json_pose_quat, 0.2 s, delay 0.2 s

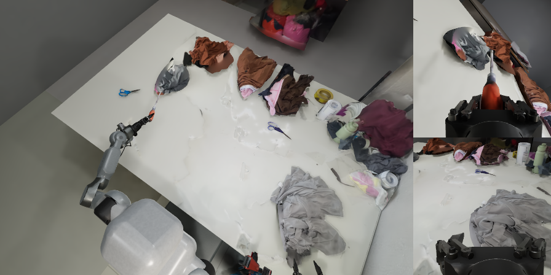R 296 -572 267, 70 41 -59, 48 -88 -3, 89. L 539 579 134, 96 1 -28, 23 -62 75, 34. Camera 120 -162 1367, 36 25 -90, 57 -82 0
{"right": {"position": [0.296, -0.572, 0.267], "rotation": [0.127, -0.864, -0.214, -0.437], "gripper": 0.089}, "left": {"position": [0.539, 0.579, 0.134], "rotation": [0.258, 0.718, 0.355, 0.540], "gripper": 0.034}}

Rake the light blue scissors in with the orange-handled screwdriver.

{"left": {"position": [0.561, 0.655, 0.149], "rotation": [0.272, 0.600, 0.552, 0.510], "gripper": 0.000}}
